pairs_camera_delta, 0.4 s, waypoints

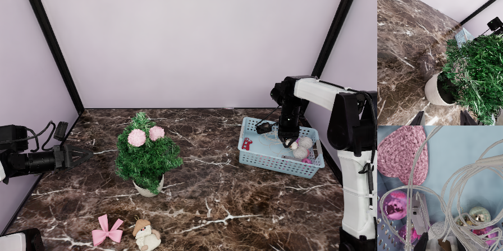R 378 65 829, 17 80 58, 32 -60 73, 32. L -311 94 656, 77 -5 63, 59 -32 -74, 35. Camera 668, -1 -76 -65

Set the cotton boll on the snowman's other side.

R: position x=-13 y=-33 z=-38 rotation rx=+0.4 ry=+0.4 rz=+0.6 grip=-1 | L: position x=+0 y=+0 z=+0 rotation rx=+0.2 ry=+0.0 rz=+0.0 grip=+1
